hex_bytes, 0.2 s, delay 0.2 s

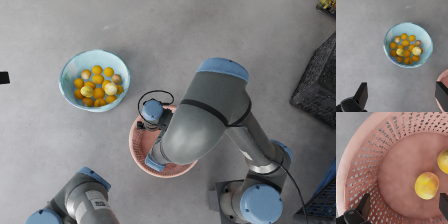R -21 1140 292, -1 100 1, 100 1 0, 88. L -416 545 263, -5 88 48, 100 1 10, 88. Camera 1323, 5 95 32, 100 -5 0

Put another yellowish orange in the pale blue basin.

7B18C67E37ED7F1879000800800800800800800000
